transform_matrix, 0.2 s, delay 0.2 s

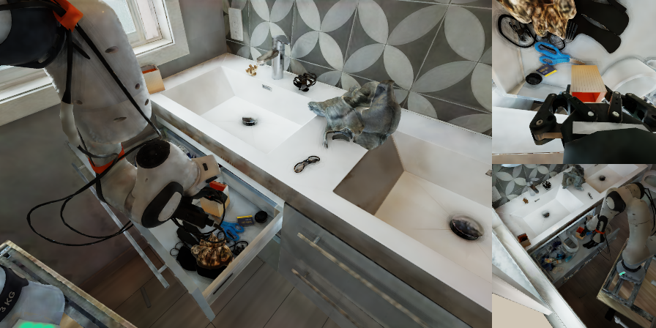R 469 -142 -172, 41 1 -91, -3 100 0, 71. Camera 101 -487 447, 62 35 -70, 44 -89 -5
matrix: -0.911 -0.033 0.412 0.469 -0.031 0.999 0.012 -0.142 -0.412 -0.002 -0.911 -0.172; gripper: 0.071

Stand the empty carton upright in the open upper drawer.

matrix: -0.900 -0.053 0.433 0.492 -0.048 0.999 0.022 -0.143 -0.434 -0.001 -0.901 -0.190; gripper: 0.070
